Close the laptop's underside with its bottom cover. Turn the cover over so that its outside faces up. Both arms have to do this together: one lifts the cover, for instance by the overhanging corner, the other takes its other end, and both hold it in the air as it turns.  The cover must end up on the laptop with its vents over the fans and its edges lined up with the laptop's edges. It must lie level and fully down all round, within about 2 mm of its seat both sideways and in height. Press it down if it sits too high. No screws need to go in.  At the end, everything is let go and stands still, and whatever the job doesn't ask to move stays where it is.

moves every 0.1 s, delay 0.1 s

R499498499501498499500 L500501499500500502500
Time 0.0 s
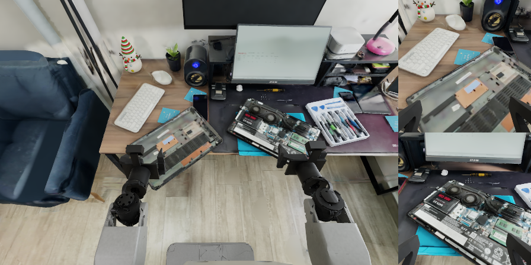C560 R581648325498533594600499503090e579640165 L458652320501537593600497500090e465640161 E500560

R500497499501497498500 L501504496500500503500
R499493497503491496500 L502507492501501506500
R499489495505487494500 L505510489501501509500
R500488493507485492500 L505516485500501512500
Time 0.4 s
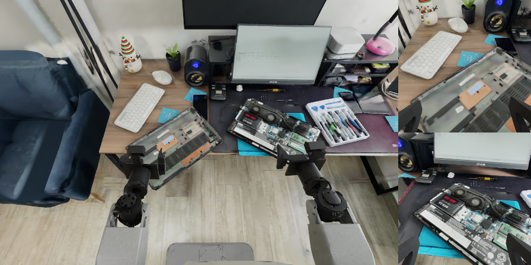C560 R579646324490530595599497512090e584639165 L458652319498535594600504500090e465639160 E500560

R502488493507485491500 L505518484500501513500
R499488493506484491493 L505517484500501513494
R498487494506483491493 L504517484500501513494
R499485494507483491494 L505516485500501512495
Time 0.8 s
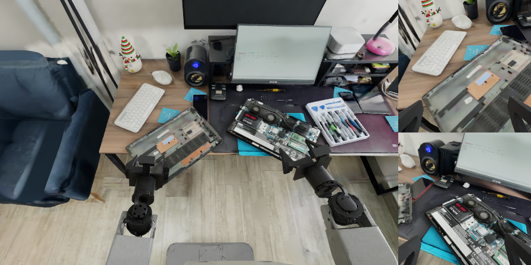C560 R578641321471523593593485532084e600635163 L460657315492533594597522501085e461636155 E500560

R499486494507484491500 L505516485500501512500
R499487494507484491500 L504516484500501513500
R498488494507483491500 L505517484500502513500e486492489
R499487494507484491495 L505517484500502513495
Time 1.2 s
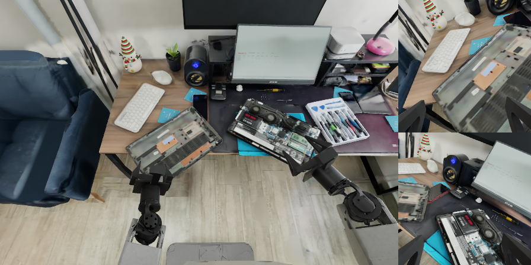C560 R576634319452517586581471551081e615631164 L462661310486530594592540501082e459634151 E500560

R500488494507484491495 L504516484500502513500
R499489494507484492495 L504516484501501512500
R499489495506484492500 L505517484500501512500
R500487496506484492500 L505518484500501513500
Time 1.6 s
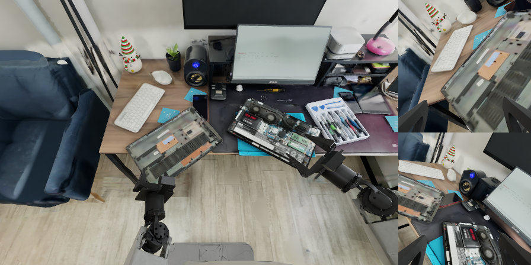C560 R574629316434514574563457565074e628625168 L463666305482525595583556501076e455632149 E500560

R499485496507483492500 L505516485500501513500
R500484497508484492495 L504517485500501512494
R499486497508484491495 L504517485500501512494
R499486497508484492495 L504518485500501513494e489496498
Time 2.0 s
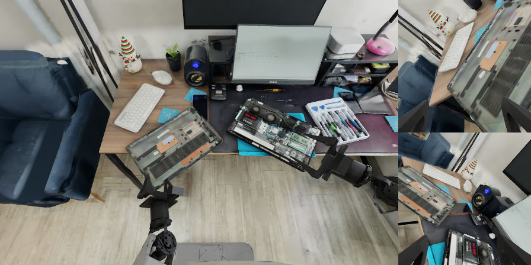C560 R572624312420515558541445572069e639620175 L465670301478520595572570502072e454631147 E500560

R500485497508484492500 L504518485499501513500e488497499
R500484498508484492500 L504518486499501513500
R500484498507484491500 L502516487500501513500
R499484498508484492495 L503517488500501513500
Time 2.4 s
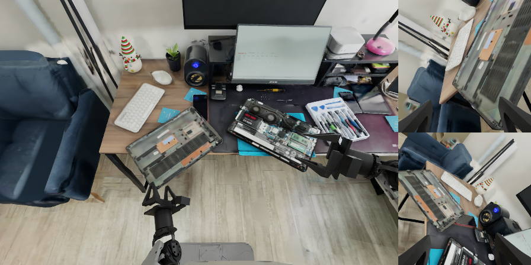C560 R571619310410519539518434573066e648615183 L467675296475515596557582502068e451630147 E500560

R499484497508484492495 L505518488500501513500
R499485497507484492495 L503517490500501513494
R499484497508483492500 L502517491501501512494
R499483498508483492500 L502517492501501512494
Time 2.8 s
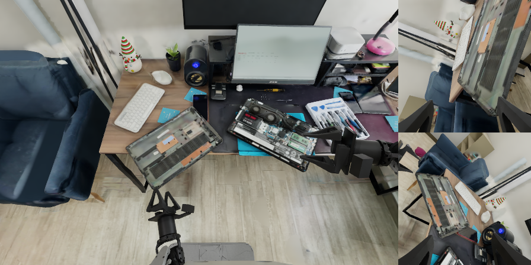C560 R570614307405526519494426567059e656609194 L468681292473509596541591503063e451630147 E500560

R499483498508484492500 L502519493500500513500
R500483498508484491494 L501519495500500513500
R500483498509484492494 L500519498500501513500
R500483499508485492495e510486530 L500520503500501512500
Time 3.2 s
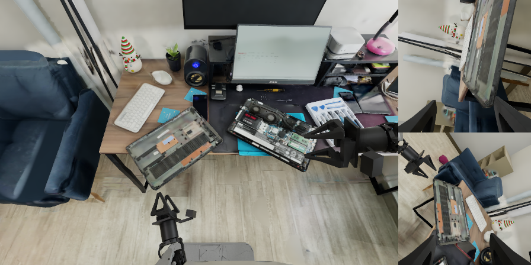C560 R568609304406535499471422555054e663601205 L469687290472502596524597504059e451632150 E500560

R500484500507487493500e505492526 L499519506500501511500
R499486502506490496500 L498515506500500508500
R500489502505493497500 L498512505501500506494e511506507
R502492502504494496500 L500511503500500505494e513504505
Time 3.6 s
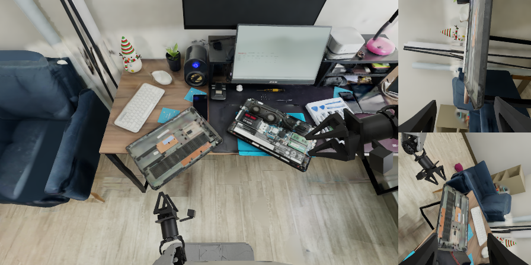C560 R567604302410542486456420542051e665598214 L468693293473498596510599505058e452635155 E500560

R501492501503494497500e497504511 L500511502499500504500
R500492501503495498500e494509510 L501509502500500503500
R498492503503496499500 L499509502500500504500
R499493501503496499495 L498509502499500504500
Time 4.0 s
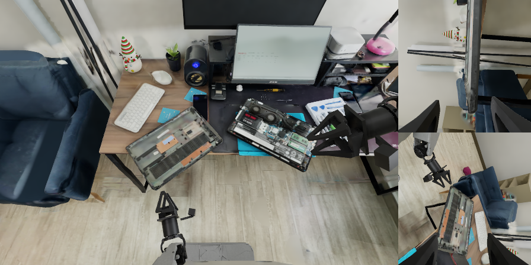C560 R567602301414547480449421535051e665597218 L468696294473495596504600506053e455637157 E500560

R500493501503496498495e496505509 L499508502500500504500e509502503
R501494502502498499500e496506506 L499506501e509501501
R499495503 L500505499
R499497502 L502503498
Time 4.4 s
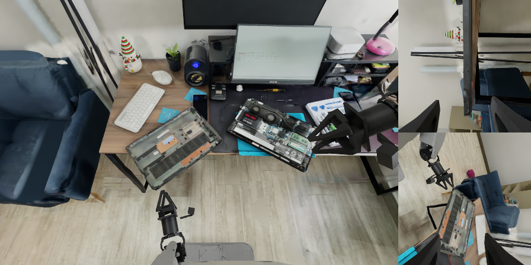C560 R567601301416550477445422530045e664598221 L467698296473494596499600506053e457638159 E500560

R500498502 L500502498
R500498502 L500502498
R500498502 L500502498
L500501498
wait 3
L499500504
L497499509499501500500
L495499516499501500493
L494498521500500500493e502506512
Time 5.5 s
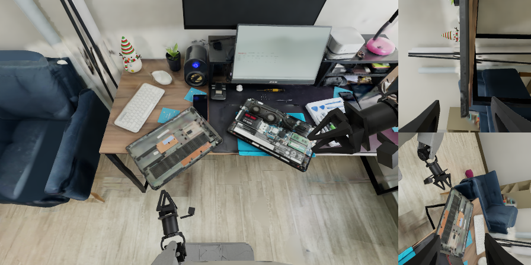C560 R567601301416549478446421530045e664599221 L467698297474495596500600505051e457638160 E500560

L495497521e505506512
L498498513
L499499509
L499500509
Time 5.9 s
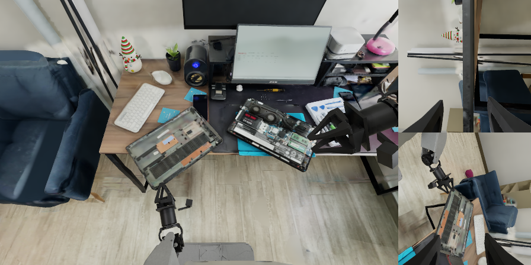C560 R567601301416549478446421530045e664599221 L465697303474495596500600506045e457640164 E500560

L498500509
L498498510
L498498510
L498499509500500500491
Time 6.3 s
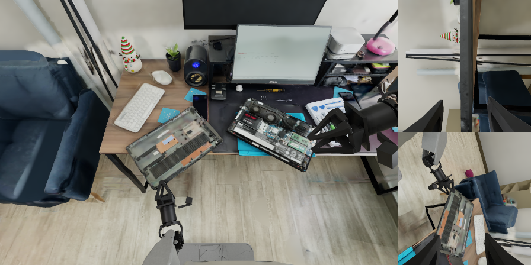C560 R567601301416549478446421530045e664599221 L465697306474495596500600505045e457641165 E500560

L498500508500500500491e506502504
L498499506500500500460e507501502
L499500503500500500465
L502500501500500500480
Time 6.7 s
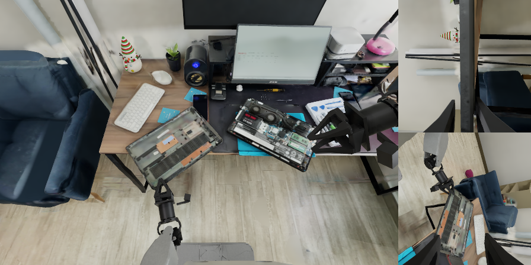C560 R567601301416549478446421530045e664599221 L463698308474496596500600505016e458642167 E500560

L502498500500500500492
L501498501500500501492
L501499500500500501492
L501498500
L501499500
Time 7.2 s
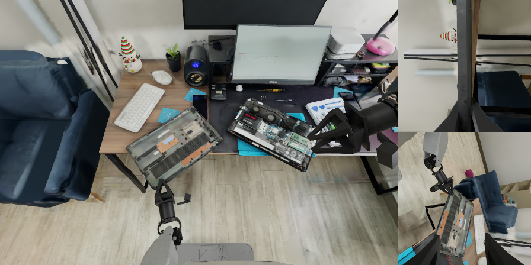C560 R567601301416549478446421530045e664599221 L464698308474496596501600504010e459642167 E500560

hold
hold
L500495500
L500490500500501500492
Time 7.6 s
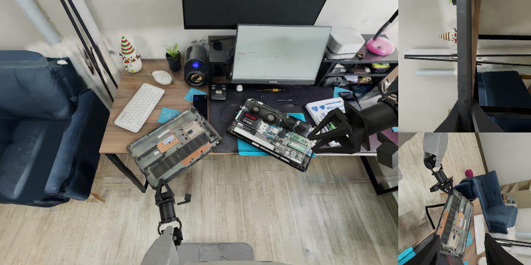C560 R567601301416549478446421530045e664599221 L464698308474496596500600504010e458641166 E500560

L501475501500502499492
L500463501501503499492
L501451503502508499492
L504448504501512498492
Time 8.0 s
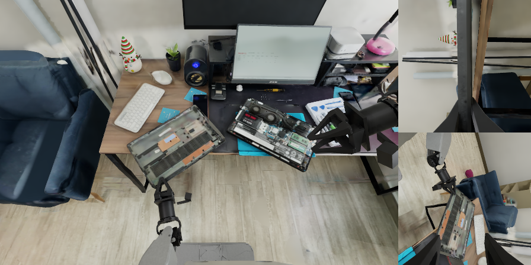C560 R567601301416549478446421530045e664599221 L465690308477500597502600500010e454639163 E500560

L505451505500517497492
L506457505499519496492
L507465505498519496492
L506468506498519496492
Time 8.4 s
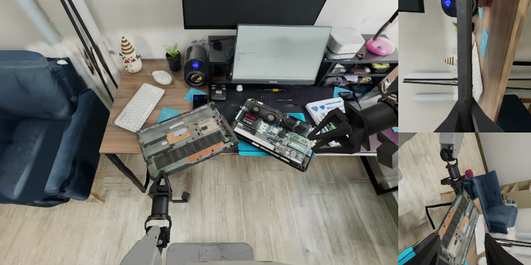C560 R567601301416549478446421530045e664599221 L469675310500505600506600495010e438634159 E500560

L506469507499519495492
L507470507499519495492
L507472507498519496492
L507471508498519495492
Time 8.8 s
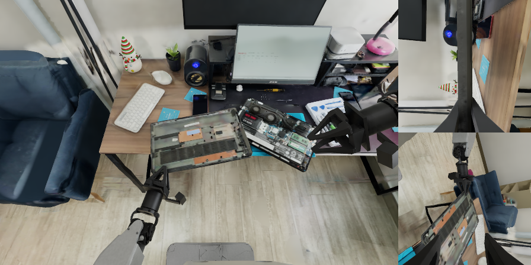C560 R567601301416549478446421530045e664599221 L472668311526510596510599487010e422629162 E500560

L507469509499519495492
L507468509499518495492
L508469508499519495492
L508469508499519494492
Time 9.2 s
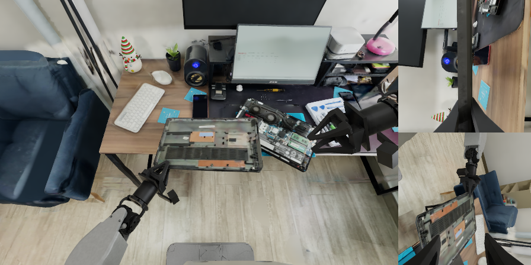C560 R567601301416549478446421530045e664599221 L476660313550513585511597478010e408625169 E500560

L507469509498519494492
L506469509498518494492
L507468509499518494492
L507469509499519494492
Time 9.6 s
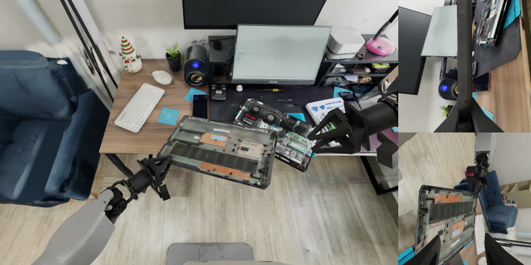C560 R567601301416549478446421530045e664599221 L479652314572514568510595470010e398621180 E500560

L507470509498519494492
L507470509497518494492
L506469510498518494492
L506468510498518494492
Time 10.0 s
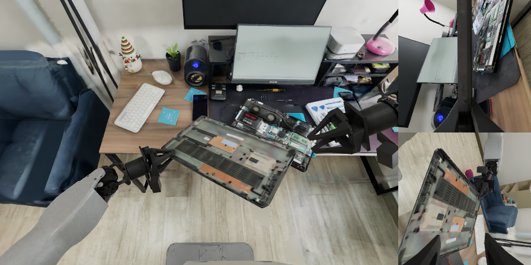C560 R567601301416549478446421530045e664599221 L483644315588513546506592462010e391618193 E500560

L506468511498518493492
L505467512498518493492e486485548
L505466512497518493492e488484550
L506465511497520493492e490483553
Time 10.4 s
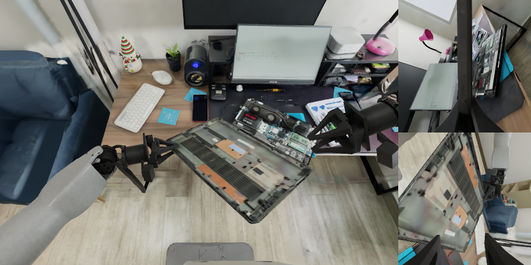C560 R567601301416549478446421530045e664599221 L486637317597509523502590456010e387615208 E500560

L506462511497522492492e486483559
L507458513495521493492e512525544
R500503500 L503464511497519493492e570582512
R501505499 L504467509499514492492e573580502
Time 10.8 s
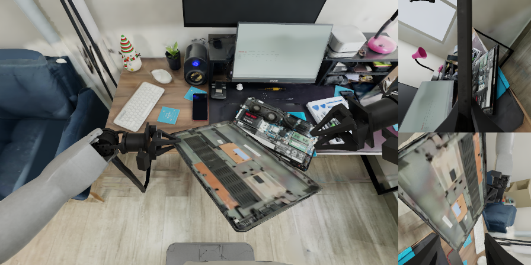C559 R566597304415548479447421531045e662597222 L486630321599510504493587452010e383612222 E500560

R500502498 L509465505498516489492e576570509
R499499498 L510466499496521488492e566553521
R500498499 L507469501497519489492e554539524
L505469504498515489492e541526525
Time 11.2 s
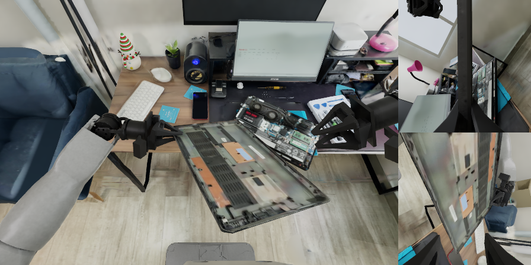C560 R564599306415549479447421530045e661599225 L487626323599506490489585449010e395628227 E500560

L503473507500509491492e527516519
L503481507501502493492
L500491504500499496492
L497494502
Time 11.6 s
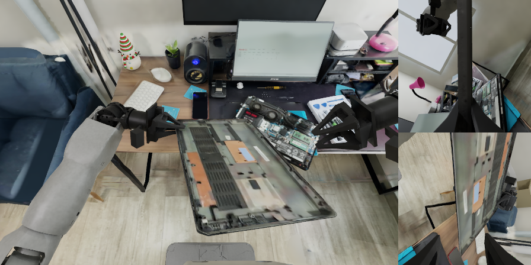C560 R564599306415549479447421531045e661599225 L488620324598500479489586450010e405633233 E500560

L498494502
L498494502
L498495502
L499497501
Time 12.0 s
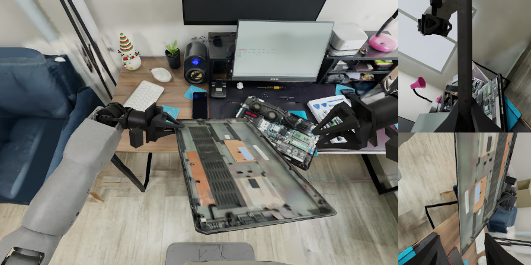C560 R564599306415549479447421531045e661599225 L488619325598499479490586450010e404633233 E500560

hold
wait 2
R496504498
R492506497
R481513494500500501500
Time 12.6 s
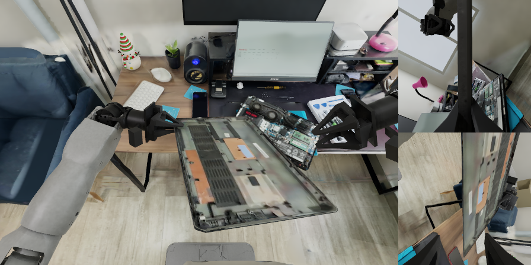C560 R564599306416549479446421531045e661600225 L488619325598497479492586449010e404633233 E500560

R473519491499500502500e479535497
R479514492e481531496
R481510494500500503495
R483512495500501501495
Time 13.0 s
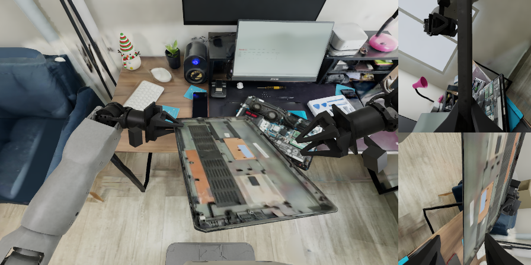C560 R556604303415548479448421531044e655609225 L488619325598497479492586449010e404633233 E500560

R483512494
R485509494
R489507496
R490506498
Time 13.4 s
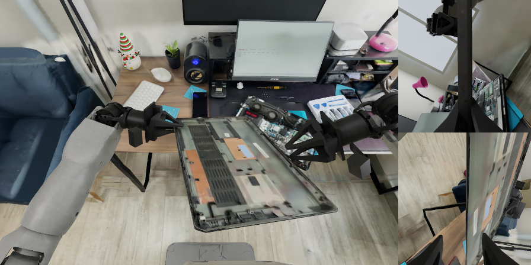C560 R551608301415548479448421532040e652613224 L488619325598497479492586449010e404633233 E500560

R490505497
R491505497
R492503498
R494503499e492510500
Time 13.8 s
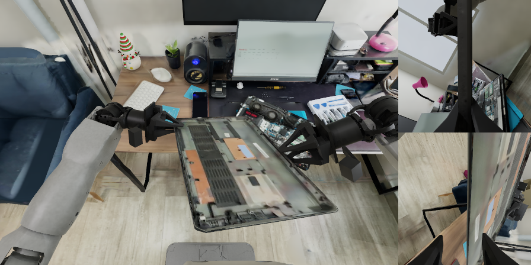C560 R548609301415548479448421532040e650616224 L488618325598497479492586449010e404633233 E500560

R494503499e492510500
R492504498
R494503498500500501460
R497501499500499501460
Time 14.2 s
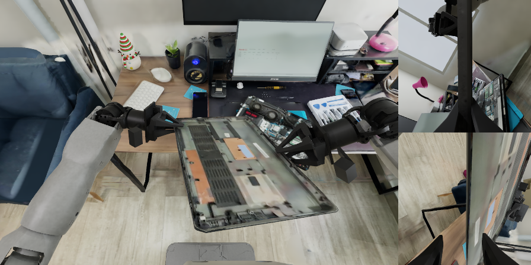C560 R546610300414547479448421532033e648618224 L488618325598497479492586449010e404633233 E500560

R499501499500499501475
R500502500500500500495
R500503499
R500502499
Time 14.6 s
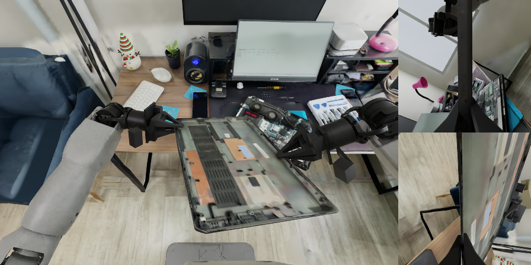C560 R546610300414546479449420532003e648618224 L488619325598497479492586449010e404634232 E500560

R500503499
R500503499
R500503500
R500502500
hold
R501503498498500499498 L501505498498500500492
R501505497496500499498 L501510496496500500492
R502510493489499498498 L502521489489500499492
R503514489484499498498 L504531483484500499492e512513477
R504516488481499497498 L505535480481500498492e514515473
R504516489481500497498 L506536479480500497492
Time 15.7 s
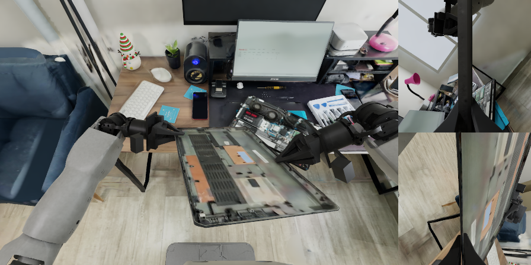C560 R546613297414543472448426544003e649616224 L488626320598493480492577437010e405635227 E500560

R503511493487500498498e513485503 L504524486487500498492
R502509494487500499498e513484504 L503521486487501499492
R502509494484501498498 L503522484483501499492
R502511493480501498498 L503527480480501498492e503504479
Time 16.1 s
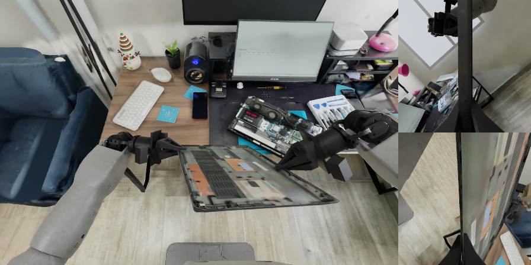C560 R547617294415538464447439559003e652612225 L489636314597487481493562422010e407637219 E500560

R501514492479500498498 L502530479479500498492e503504477
R500513494479500498498e505493507 L502527479479501498492
R500511495480501498498e506492508 L501524480479501499492
R500508498480502498498 L500518482480502499492
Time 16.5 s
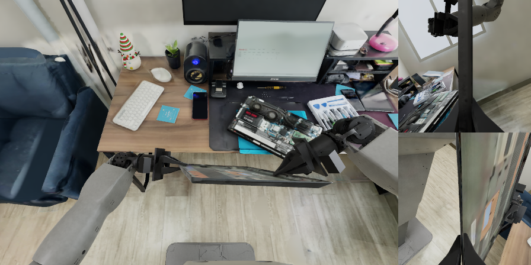C560 R546622292415528455447460574003e653611226 L490648306597480485493537407010e407638212 E500560

R500508499480502499498 L501517482480502499492
R498509499480501499498 L499518483479502500492
R497509500480501500498e499501506 L497516483479502500492
R495509500480501500498e499500507 L496513484480502500492e485491490
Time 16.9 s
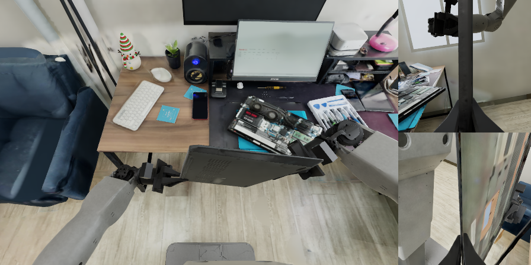C560 R546625291414516451449483584003e653611227 L490654299596475489491509401010e405636206 E500560

R496507502481502499498 L496510485480502500492e484490491
R496505503481502499498 L495506487480502500492
R496506503480502500498 L493505487480502501492
R494506503480501501498 L493503487480502501492
